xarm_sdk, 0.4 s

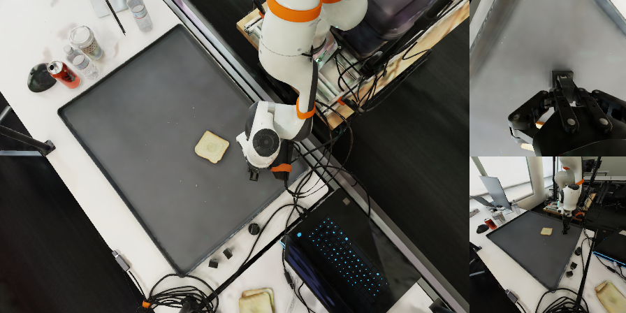R 425 227 43, 0 0 -100, 76 65 0, 20. Camera 605 328 1105, -13 -16 -98, -78 63 0
arm.set_servo_cartesian([425.0, 226.8, 42.6, -179.9, -0.2, 130.4])
arm.set_gripper_position(196)

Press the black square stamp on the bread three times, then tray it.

arm.set_servo_cartesian([424.3, 227.1, 45.6, -180.1, 0.0, 129.8])
arm.set_gripper_position(591)
